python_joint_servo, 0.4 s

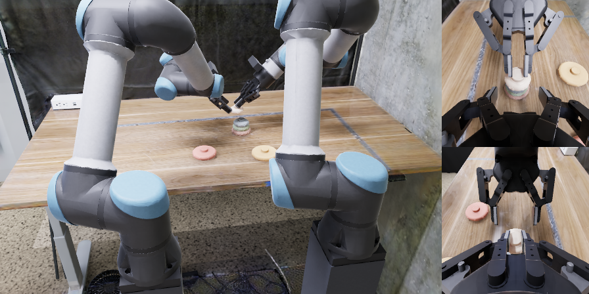R joints -193 -62 97 -112 -46 -109, 633 -88 131, 0 71 -71, 100 0 0, 19. L joints -202 -54 97 -153 -131 60, 633 -39 118, 0 -70 -71, -100 0 0, 69. Camera -651 167 713, 85 -12 -51, -15 -99 -1
right.servo_j([-3.375, -1.080, 1.692, -1.953, -0.812, -1.896])
right.gripper.move(0.019)
left.servo_j([-3.531, -0.950, 1.694, -2.672, -2.283, 1.049])
left.gripper.move(0.069)

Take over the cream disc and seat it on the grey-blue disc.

right.gripper.move(0.000)
left.servo_j([-3.550, -0.935, 1.688, -2.698, -2.276, 1.026])
